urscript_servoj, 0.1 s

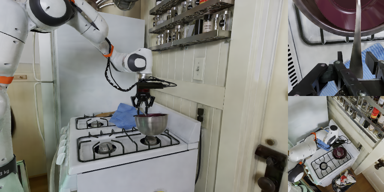R joints 7 18 -4 -106 2 123 -69, 628 30 101, -1 0 -100, -94 35 1, 43. Camera 62 -640 340, 64 75 -16, 76 -65 4
servoj([0.1141, 0.3190, -0.0736, -1.8421, 0.0307, 2.1494, -1.1967])
rq_move(129)

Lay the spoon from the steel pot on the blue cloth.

servoj([0.1143, 0.3045, -0.0729, -1.8641, 0.0317, 2.1682, -1.1993])
rq_move(249)
